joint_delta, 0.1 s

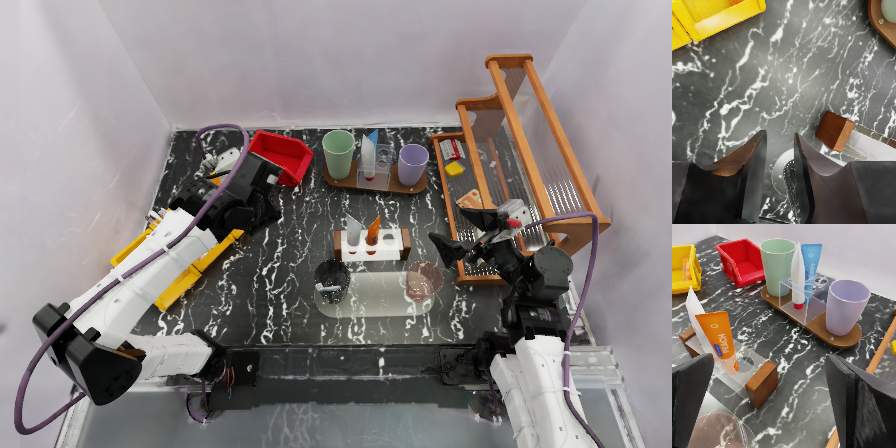R joints -6 27 16 15 -43 4, 245 -214 227, 80 60 5, 60 -80 -1, 90. L joints -34 74 75 -59 -26 -59, 275 174 217, 64 10 -76, 44 -86 25, 18. Camera -123 11 849, 51 2 -86, 0 -100 -2

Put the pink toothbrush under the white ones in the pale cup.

R500500500500500500501 L596514492474542530499
